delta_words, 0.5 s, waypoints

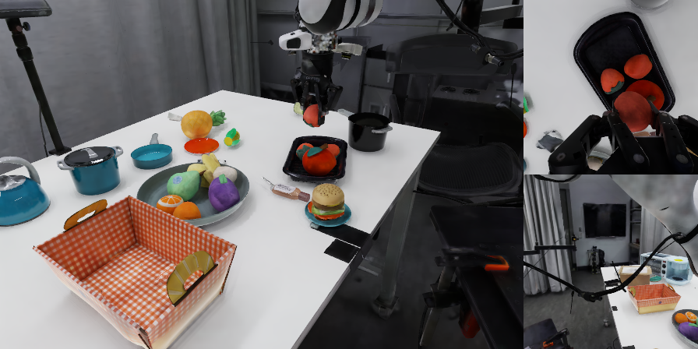R 122 324 851, -1 100 0, 73 1 -69, 42. Camera 458, -1 49 87, 100 3 0

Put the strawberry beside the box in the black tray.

R right 30 down 43 away 71 ccw 3 close 40
